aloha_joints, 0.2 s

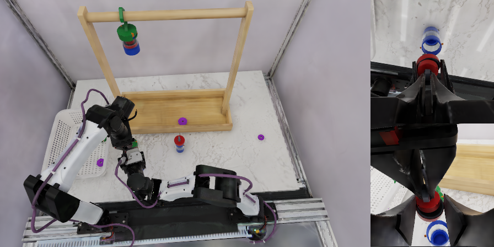R joints 79 122 72 54 63 1, 242 176 173, 96 28 1, 28 -95 -11, 40. L joints -27 89 88 -78 -8 -40, 249 181 198, 22 5 -97, 24 -97 0, 7. Camera -105 -36 965, 50 -2 -87, -6 -100 -1
[-0.476, 1.555, 1.535, -1.368, -0.146, -0.694, 0.08, 1.375, 2.127, 1.257, 0.945, 1.103, 0.024, 0.46]

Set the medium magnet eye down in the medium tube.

[-0.470, 1.524, 1.571, -1.422, -0.162, -0.678, 0.00, 1.375, 2.152, 1.254, 0.844, 1.128, 0.019, 0.00]
